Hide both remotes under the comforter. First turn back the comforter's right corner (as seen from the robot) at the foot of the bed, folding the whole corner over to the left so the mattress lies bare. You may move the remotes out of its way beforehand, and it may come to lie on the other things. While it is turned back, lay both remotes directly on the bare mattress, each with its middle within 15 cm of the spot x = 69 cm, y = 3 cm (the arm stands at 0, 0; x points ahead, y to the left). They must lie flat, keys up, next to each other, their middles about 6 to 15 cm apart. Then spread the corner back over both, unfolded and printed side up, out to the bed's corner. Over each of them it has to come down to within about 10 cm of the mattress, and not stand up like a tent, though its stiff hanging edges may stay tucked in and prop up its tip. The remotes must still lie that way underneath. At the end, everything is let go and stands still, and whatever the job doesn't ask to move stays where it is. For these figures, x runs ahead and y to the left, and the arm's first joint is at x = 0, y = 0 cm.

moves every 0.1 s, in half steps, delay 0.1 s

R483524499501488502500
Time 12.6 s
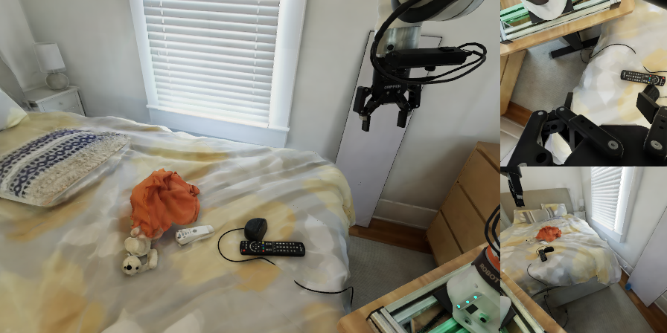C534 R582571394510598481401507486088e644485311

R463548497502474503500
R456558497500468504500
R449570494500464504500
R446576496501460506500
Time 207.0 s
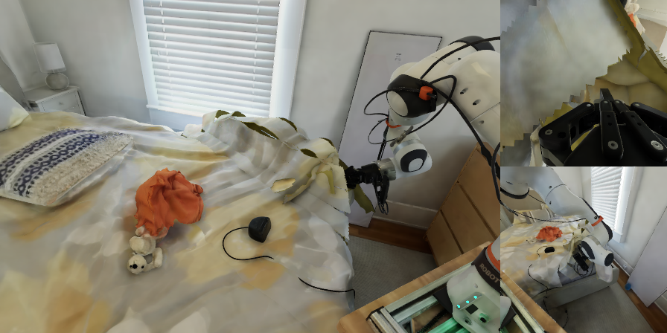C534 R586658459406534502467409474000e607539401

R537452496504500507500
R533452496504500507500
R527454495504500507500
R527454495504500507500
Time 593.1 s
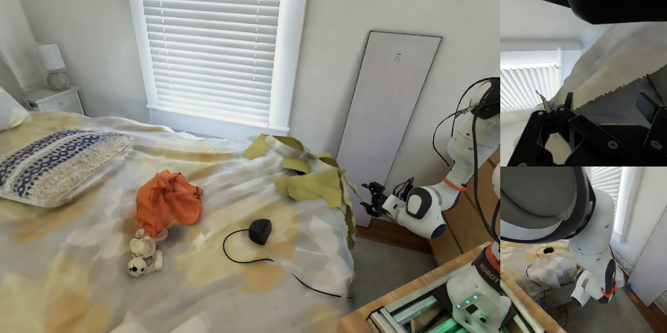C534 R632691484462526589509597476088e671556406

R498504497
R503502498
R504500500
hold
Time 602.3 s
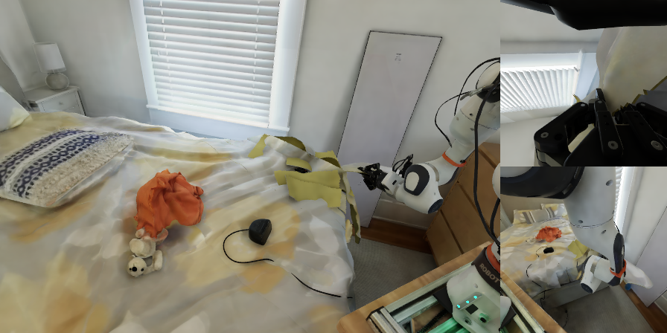C534 R631670501460518590507598483012e668545405

R467458474506502501490
R469456477506502501490
R470454479506504501490
R476454484506504501490
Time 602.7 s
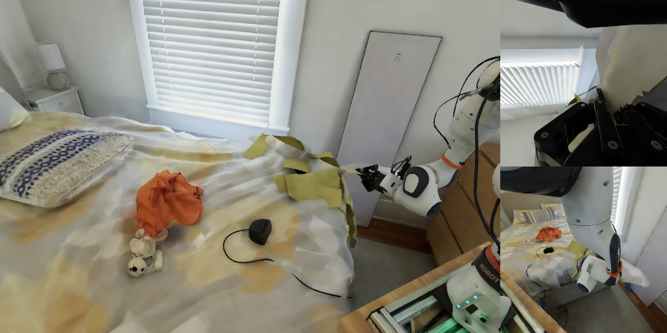C534 R628669497459518589507598484012e668544405

R477454486506504501490
R480452487506504501490
R478452488506504501490
R477450486506504501490
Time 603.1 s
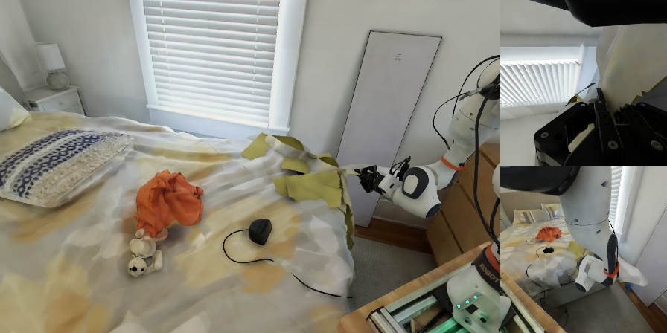C534 R625669495459517589507599484012e668543404

R481450488506504501490
R483452492506504501490
R488454496506504501490
R489454497506504501490
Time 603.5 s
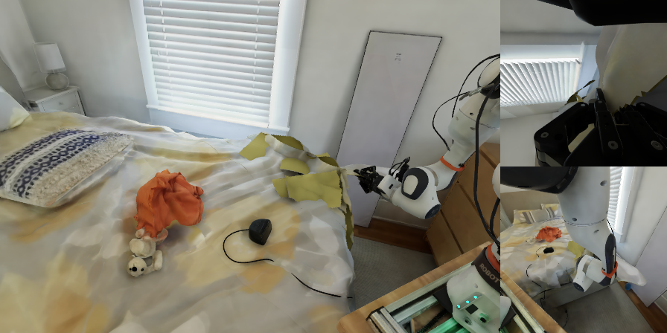C534 R624668494458517589507599484012e667542404

R492454498506504501490
R492456498506504501490
R493460500506504501490
R494470501
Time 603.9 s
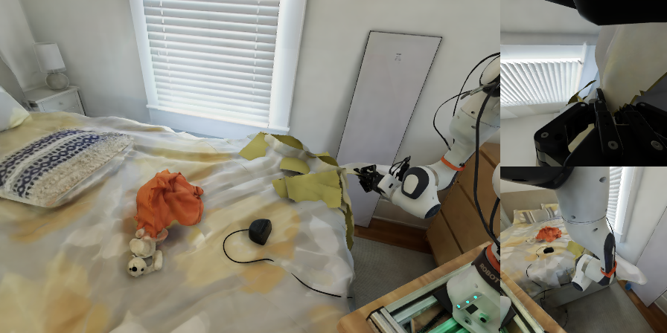C534 R623666493459516590506599486012e668541404

R495482503
R498492504
R498500504
R498504504
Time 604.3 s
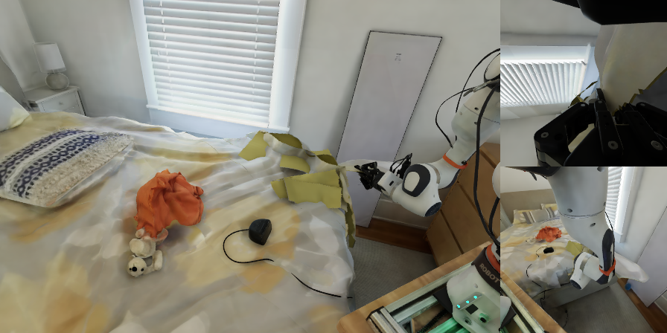C534 R623662493460515591506599487012e668538403

R498506504
R498506504
R498506504
R498506504
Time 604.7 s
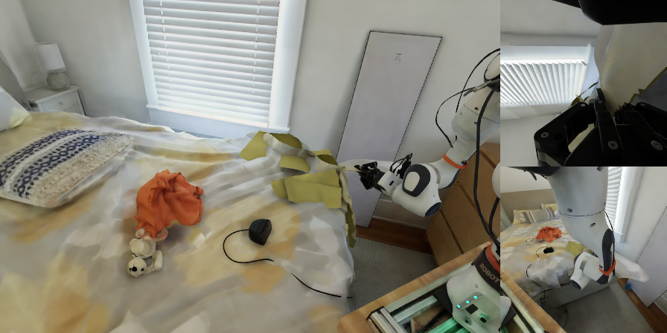C534 R623662493460514591506599487011e668538403

R498506504
R497506502
R497506502
R496498505500500500514
R495492508500500500505
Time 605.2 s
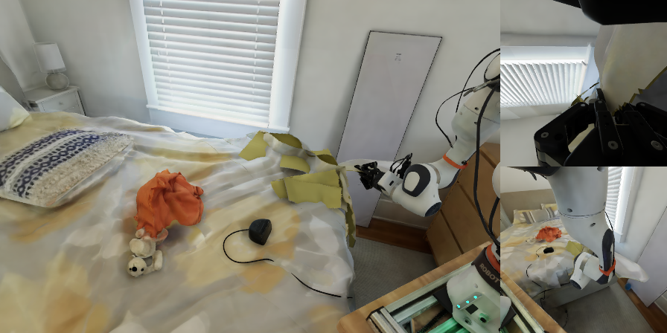C534 R623662493460514591506599487012e668538403

R494486509500500500521
R500484507497500499512
R498478508497498499530
R506480506496500498520
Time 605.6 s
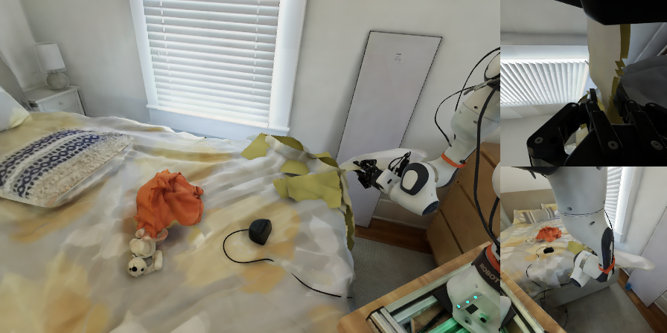C534 R621659495460512591505599489032e667537403

R509492499502498485516
R505502492508496471510
R507516484512494459500
R506524480514494454500
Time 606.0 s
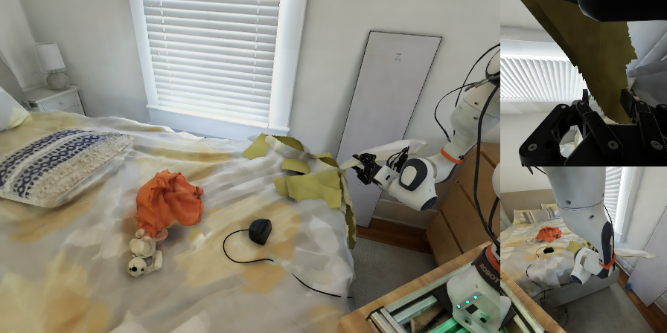C534 R619655497459510591511599494050e666535402

R508526479516494450500
R508526479516494450500
R509526480518492449500
R511526479518492449500
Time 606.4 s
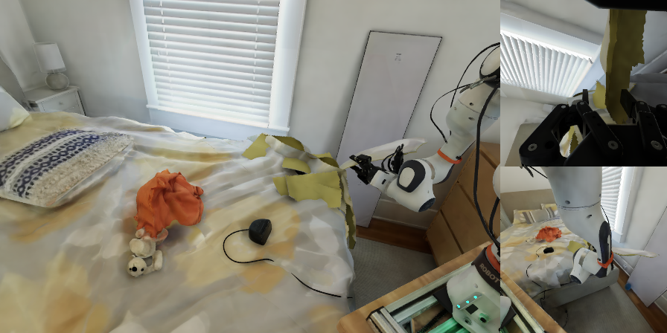C534 R617655496458509590532594505050e663535403

R513528480518494449500
R514528482518494449500
R514530482518494449500
R513530483519492451500
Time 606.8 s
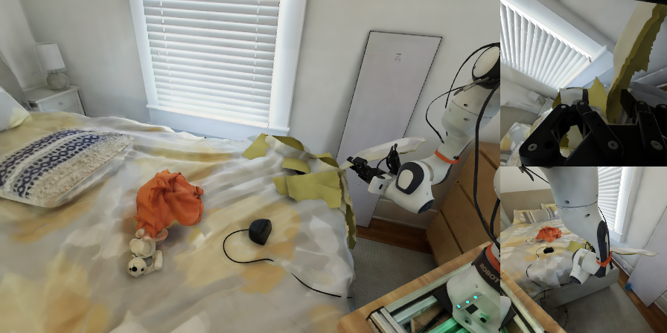C534 R615656495457508590553583518050e660536405

R513532483520492450500
R514534482521492451500
R514538482521492451500
R515542483521492451500
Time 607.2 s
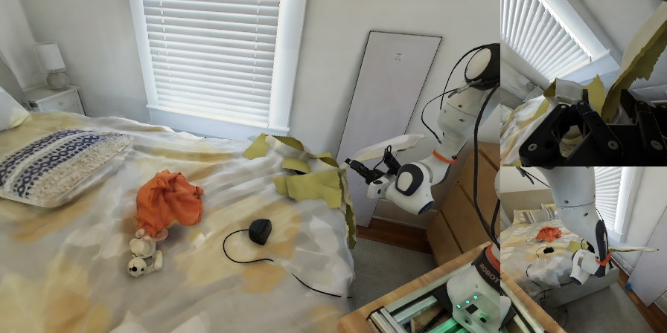C534 R614656494455507589569566530050e656536406

R515546483521492451500
R515546486521492451500
R513548487521492451500
R513548490521490451500
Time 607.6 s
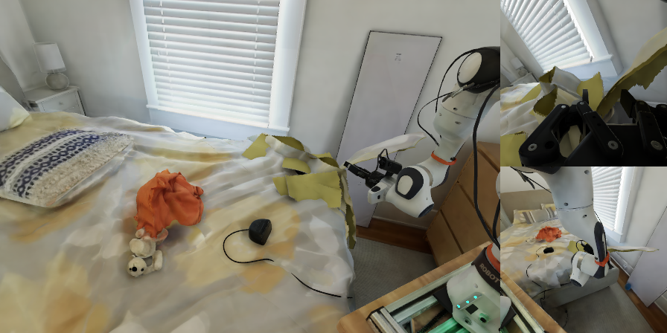C534 R613657493453505588580544540050e653537407

R516544492513492464500
R517540494505496478500
R520536494500498486500
R520534494498498489500
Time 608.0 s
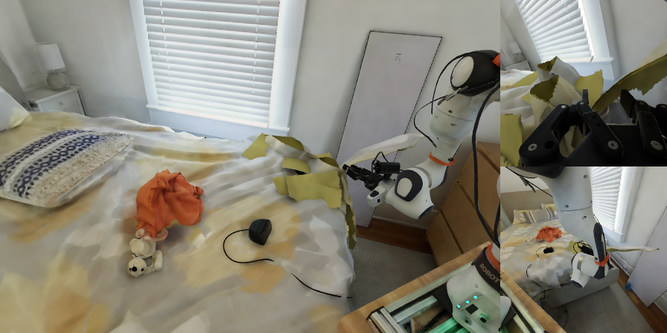C534 R612659492451505587584529546050e651539408

R522534493497498492500
R522534493496498493500
R517530494497498495500
R510522496
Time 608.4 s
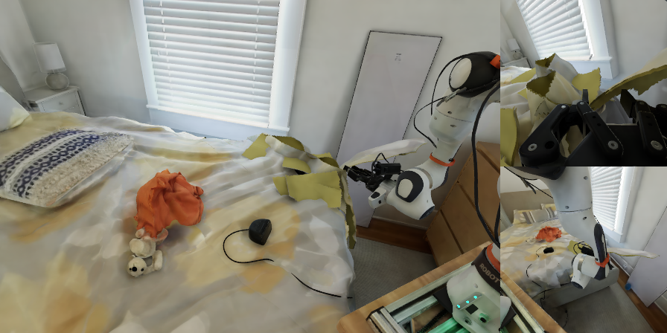C534 R614661492451506587585526546050e650539408

R501512497
R496504498
R496500498
hold
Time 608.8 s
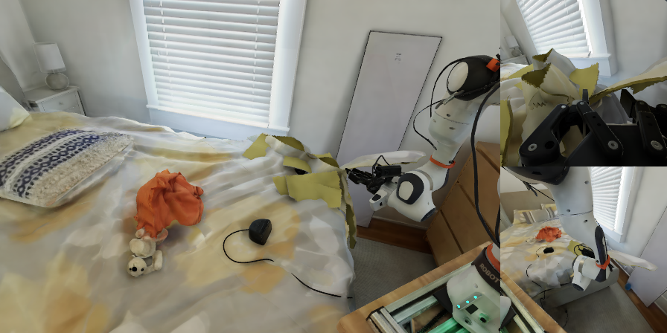C534 R615664492451507587585525546050e650541408

hold
hold
hold
R500502500500488493500
R500506500502474485500
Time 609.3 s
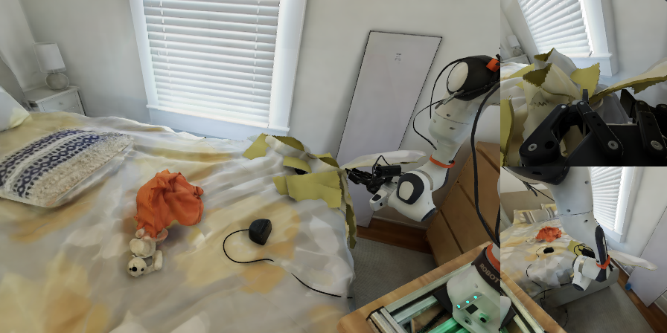C534 R614664491450507586585525547050e650541408

R502510503504464476495
R503514508505460473495
R499516510508464467494
R496520512509470461500
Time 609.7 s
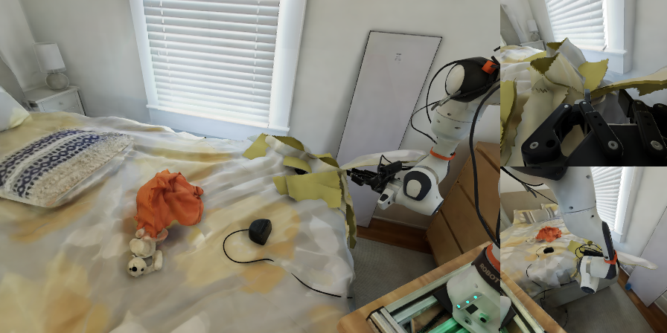C534 R615665491437512576577514562044e649541409

R491522513511474458500
R489524512515474455500
R490524514512480467500
R492526517510488478500
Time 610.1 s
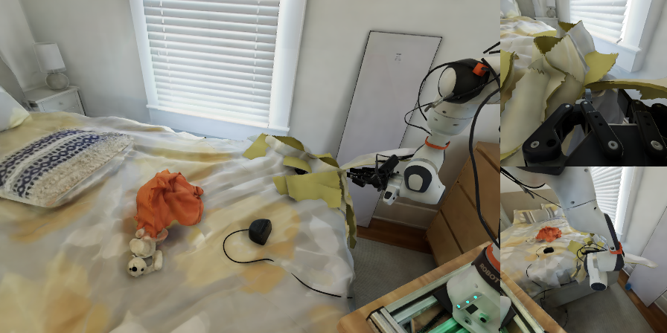C534 R614668493429521568568495573042e645541409

R493528519504494488500
R494532518503498493500
R496532517
R497526511
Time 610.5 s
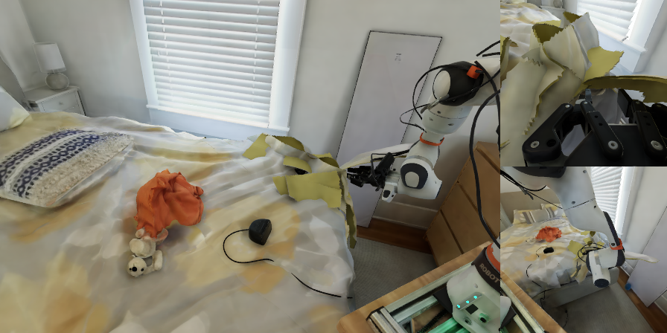C534 R613670495428525565565489575042e643543410

R499524513
R499522513
R498522515
R495522515
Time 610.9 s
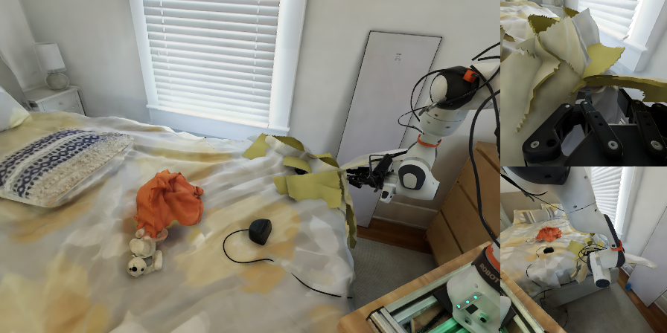C534 R613672496428525565564488576042e642545410

R496520512
R498516508
R499512506
R500508504
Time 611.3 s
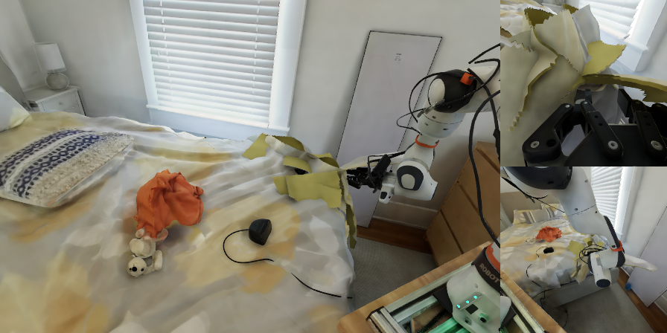C534 R612674497428525565564487576042e642547411

R500506504
R500506504
R500504504
R500502504
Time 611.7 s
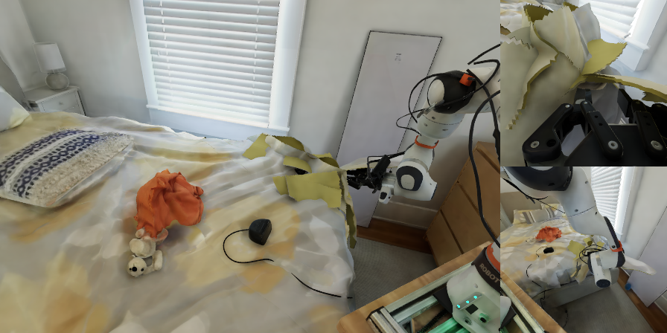C534 R612675498428525564564487576042e642548411

R503500505
R503498505
R504498502
R504498502
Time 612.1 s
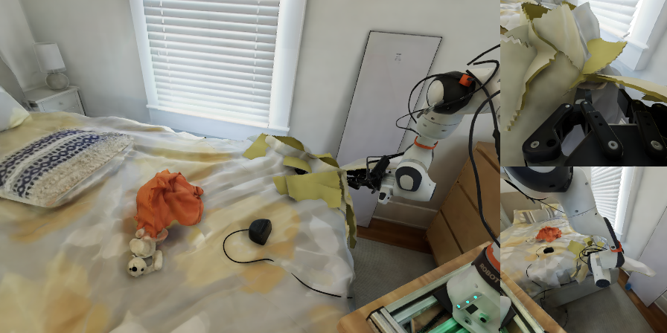C534 R612675498428525565564488576042e642548411

R503498501
hold
hold
hold
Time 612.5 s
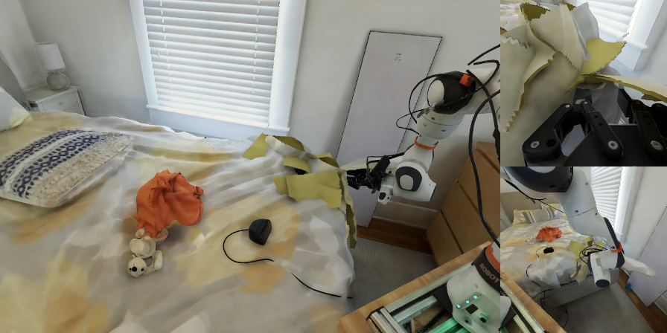C534 R612675498429525566565488575042e642548411

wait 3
R494500506504498500500
R490502514509498499500
R488504515509498499500
R486506516514496496506
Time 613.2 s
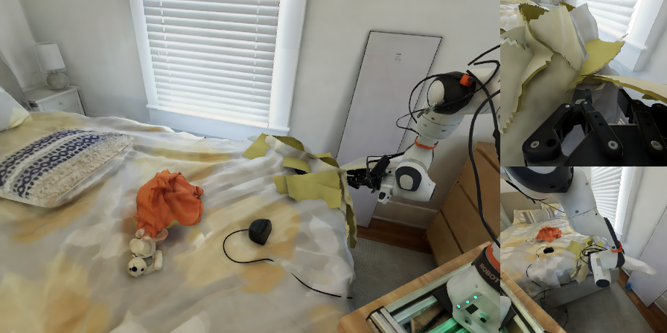C534 R612675499429524566565487575042e642549411

R486506516519496493506
R488504515520496494500
R486500516525494491505
R487496517529492489505
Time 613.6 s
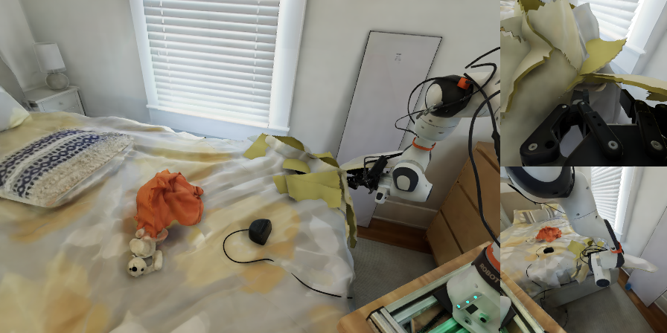C534 R611676501429523566564481575049e642551411

R490494514525494491500
R491494508517494494500
R490496504511496498500
R491494501509496499500
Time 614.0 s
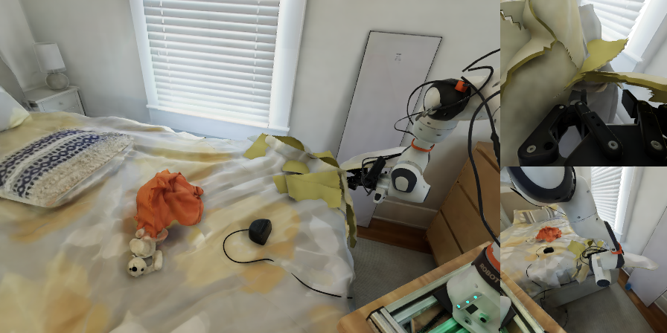C534 R610676503429520567561472574054e642553412

R493494500507496500500
R493494500507496500500
R494496499
R496500498
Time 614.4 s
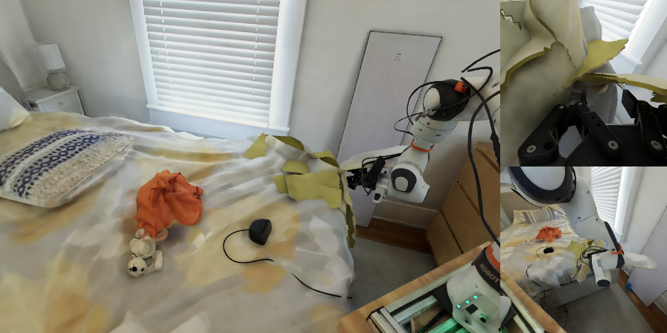C534 R610675503428518567561471574054e642554412

hold
hold
hold
hold
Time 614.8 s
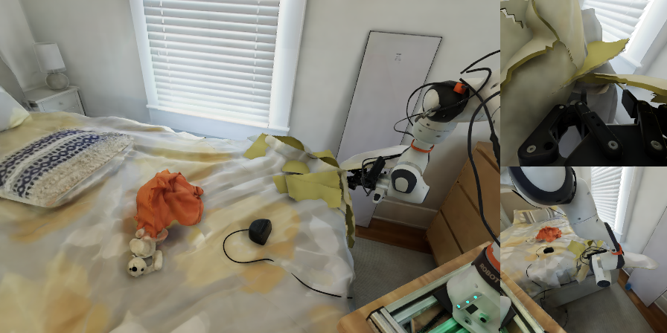C534 R609675503427517567560470574054e642554412

hold
hold
hold
hold
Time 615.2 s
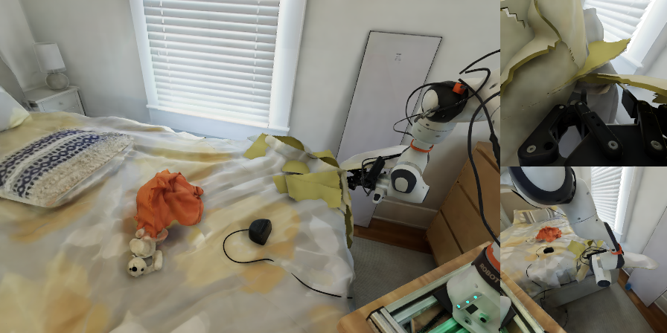C534 R609675503427518566560469574054e641554412

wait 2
R499500506
R496500512
R493502519
R490502525
R486502527
R485504526
R483504525
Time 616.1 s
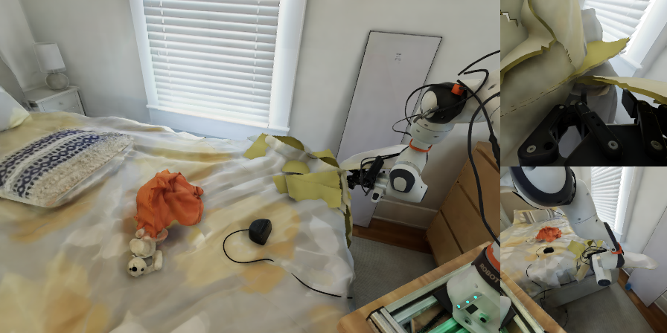C534 R608675505427517566560468574054e641555412

R482504523
R479504523
R475504525
R476504522
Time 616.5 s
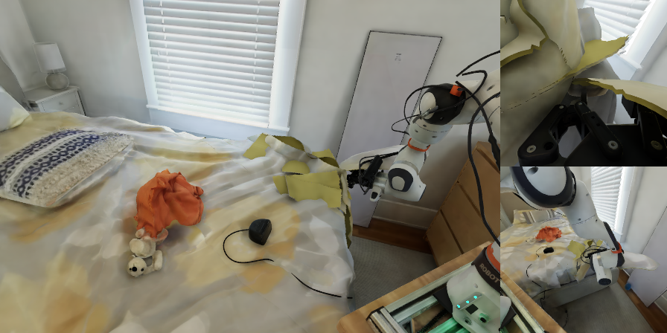C534 R608675507427517566560468574054e640556412

R478502518
R480502517
R481502514
R481502514
R481502514
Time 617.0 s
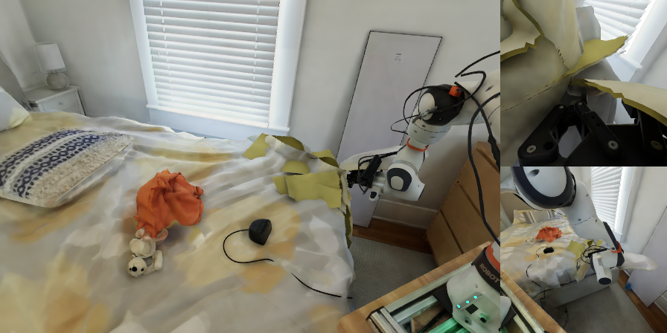C534 R607675507427517567560468574054e640556412

R481500514
R482500513
R482500513
R482500513
R482500513
R482500513
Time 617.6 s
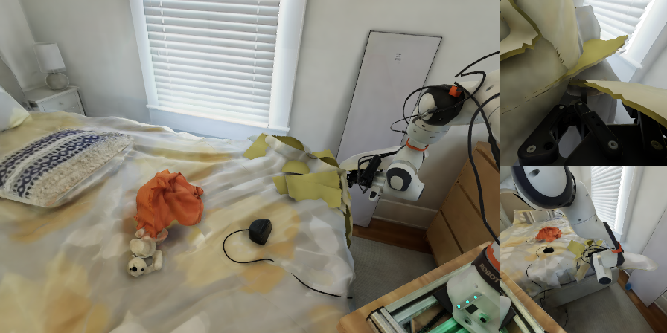C534 R607675508427517567560469574054e640556412

R481500512
R483500511
R483500511
R483500511
R483500511
R484500508
R484500508
R484500508
R484500508
R484500508
R484500508
R481500512
R478500514
R477502517
R474502519
R472502520
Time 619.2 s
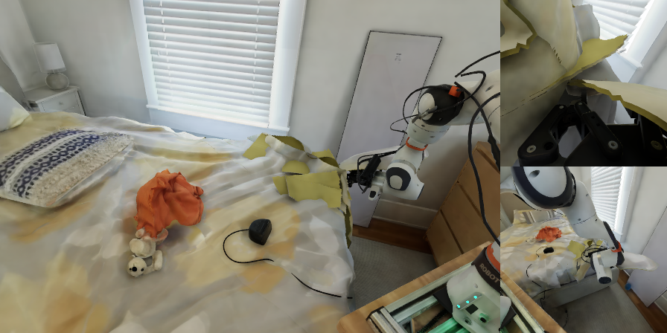C534 R607675508428518567560469574054e640557412

R471502521
R471502521
R471502521
R471502518
R471502518
R471502518
R471502518
R471502518
R471502518
R473502517
R473502517
R472502515
R472502515
R472502515
R469502519
R469502522
R469502522
R469502522
R471502521
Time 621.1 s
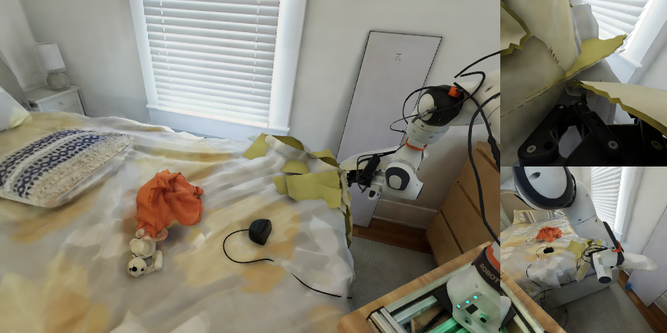C534 R607675509428517567561470573054e640557412

R471502521
R471502521
R471502521
R471502521
R471502521
R471502521
R471502521
R471502521
R471502521
R471502521
R471502521
R471502521
R471502521
R471502521
R471502521
R469502522
R469502522
R469502522
R469502522
R469502522
R469502522
R469502522
R469502522
R468502520
R468502520
R469502519
R469502519
R469502519
R469502519
R469502519
R469502519
R469502519
R469502519
R468502520
R468502520
R468502520
R468502520
R468502520
R468502520
R468502520
R468502520
R468502520
R468502520
R468502520
R468502520
R468502520
R468502520
R468502520
R468502520
R468502520
R468502520
R468502520
R475502513
R481502507
R485500502
R490500499
R492500495
R497500492
R501500487
R504500483
R504500483
R504500483
R504500483
R504500483
R504500483
R504500483
R505500485
R505500485
R504500488
R504500491
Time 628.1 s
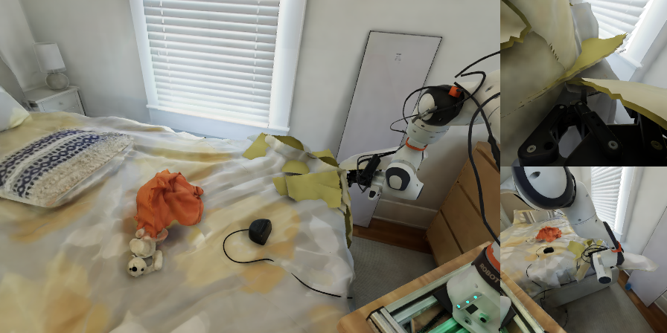C534 R607675508428518567560470574054e640557412

R504500495
hold
R503500505
R501500506
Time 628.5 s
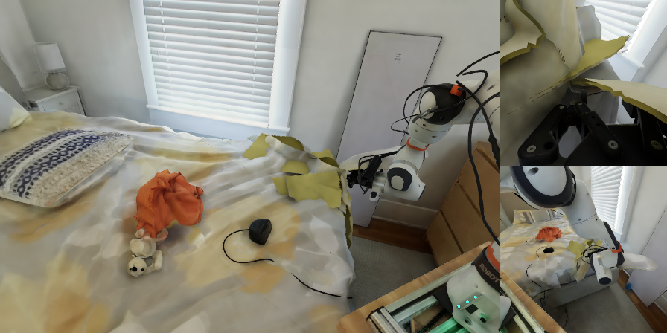C534 R607675506427518566560470574054e641556412

R501500506
R501500506
R501500506
R501500506
R501500506
R501500506
R501492506
R501484506
R501476506
R501470506
R501464506
R500458504
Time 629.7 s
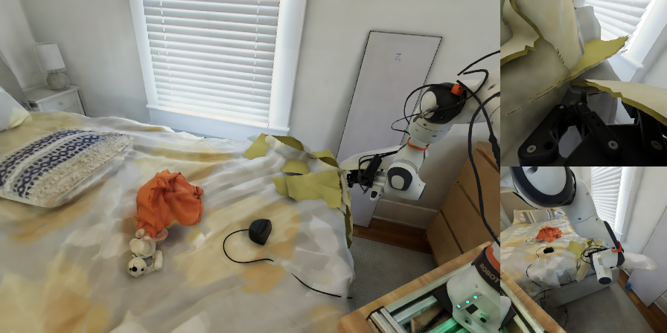C534 R607675507427518566560469574054e641555412

R498456501
R497454499
R496462498
R496470498
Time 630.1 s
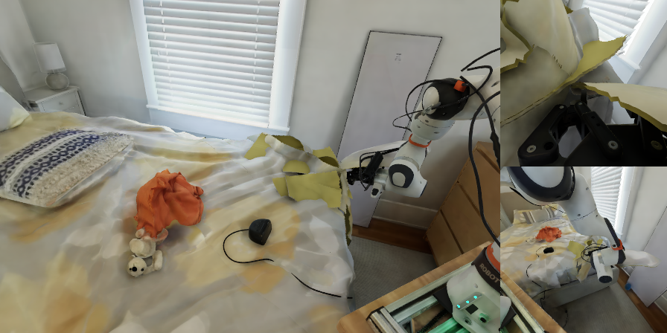C534 R608671508428518567560469574054e641552412

R493476497
R493480497
R493482497
R493482497
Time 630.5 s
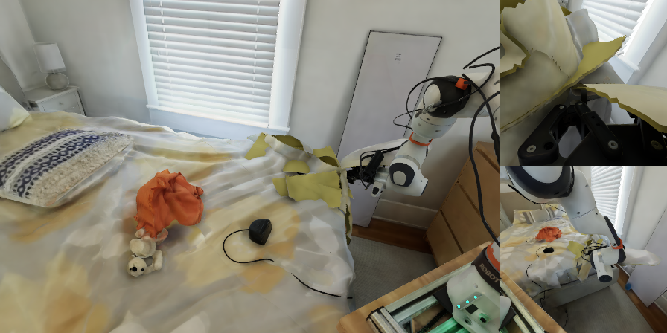C534 R608670507428518567560469574054e641551411

R494484499
R494486499
R494492499
R496496500
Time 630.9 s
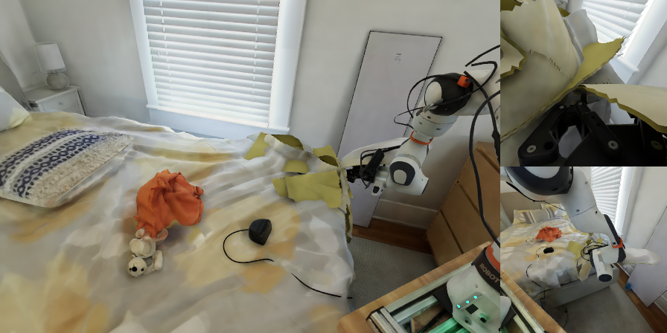C534 R608668507428518567560469574054e641549411

hold
hold
R496502500
R496502500
R496502500
R496502500
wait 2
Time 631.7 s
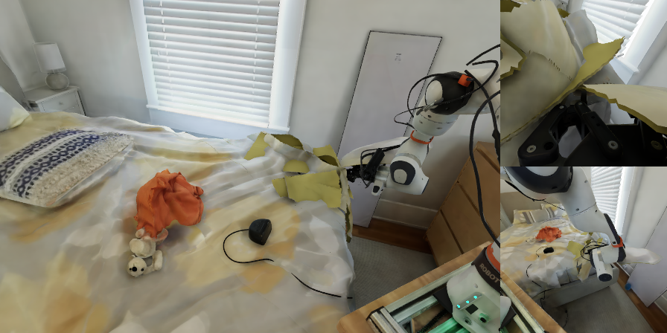C534 R608668507428518567560469574054e641549411

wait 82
R503512501
R504522500
R508532495
R511538491
